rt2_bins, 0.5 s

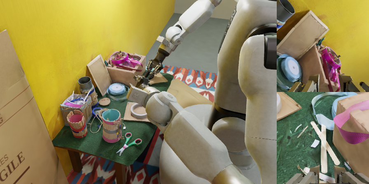R 445 -274 30, 34 61 -71, 87 -49 0, 22. L 417 19 227, 60 -75 -29, -25 -51 82, 31. Camera 136 758 789, 26 -74 -62, -95 -33 0

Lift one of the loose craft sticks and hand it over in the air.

0 131 137 119 128 128 128 211 128 128 128 128 128 128 179
